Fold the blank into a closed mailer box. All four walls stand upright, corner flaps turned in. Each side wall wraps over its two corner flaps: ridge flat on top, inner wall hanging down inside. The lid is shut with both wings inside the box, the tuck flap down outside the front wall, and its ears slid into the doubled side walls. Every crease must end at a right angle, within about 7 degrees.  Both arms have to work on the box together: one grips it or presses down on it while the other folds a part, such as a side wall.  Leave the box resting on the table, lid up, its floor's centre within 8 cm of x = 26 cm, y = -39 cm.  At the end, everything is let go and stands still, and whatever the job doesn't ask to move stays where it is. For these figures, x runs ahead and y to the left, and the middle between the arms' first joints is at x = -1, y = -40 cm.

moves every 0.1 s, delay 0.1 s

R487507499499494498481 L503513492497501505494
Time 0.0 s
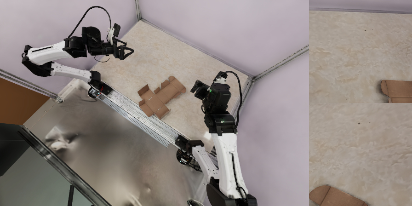C573 R563635314519553582590523464095 L463631371584536540552466421094

R473514498498488495481 L506526484493502511494
R471516497498487495487 L507528484493502512500
R467516497499484493480 L507532482491502514494
R468513499500484492480 L505530483491501514494
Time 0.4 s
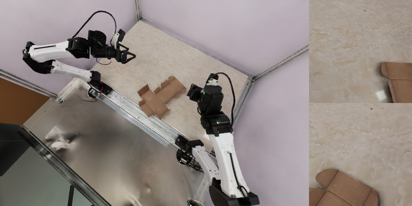C573 R555640313512557582594520473073 L466639367581547535553468421088

R472509500501486493487 L504522485492500510500
R468510501501484493480 L505520482491501510493
R468511501502484492481 L506520481491501511493
R471510501502486493487 L506515483492501509500
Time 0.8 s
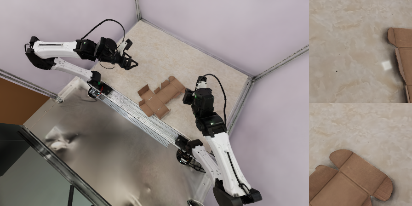C573 R546645312502559581598514487045 L467651362573562529556471423079

R468512501501484493480 L507519480491501510494
R467512502501484492480 L507522479489502511494
R471511503501486493487 L508516480490502509500
R467514502501484493480 L509520478489502510493
